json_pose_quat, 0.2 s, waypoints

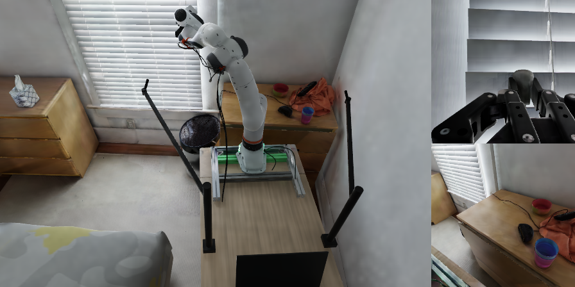R 733 376 518, 87 -4 -50, 5 100 0, 21. Camera -1206 252 1310, 71 -2 -71, -3 -100 0
{"arm": {"position": [0.733, 0.376, 0.518], "rotation": [0.501, 0.025, 0.865, -0.011], "gripper": 0.021}}

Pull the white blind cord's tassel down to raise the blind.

{"arm": {"position": [0.726, 0.372, 0.481], "rotation": [0.482, 0.032, 0.875, -0.022], "gripper": 0.000}}
